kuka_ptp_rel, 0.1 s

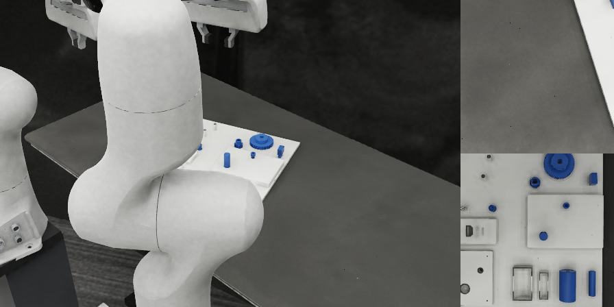R joints 35 -5 0 -121 0 117 63, 429 50 364, 0 0 -100, 29 -96 0, 36. L joints 11 -30 13 -155 10 124 63, 325 400 290, -5 1 -100, -2 -100 -1, 0. Camera -382 -705 840, 62 55 -57, 66 -75 0

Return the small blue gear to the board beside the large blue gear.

END
